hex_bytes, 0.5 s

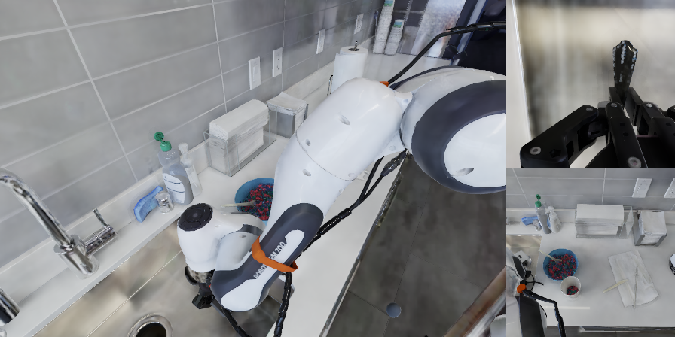R -125 700 297, 0 100 -1, -60 -1 -80, 13. Camera 584, -3 63 77, 100 4 0

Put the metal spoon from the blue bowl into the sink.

7FD8018C9800800800FFF
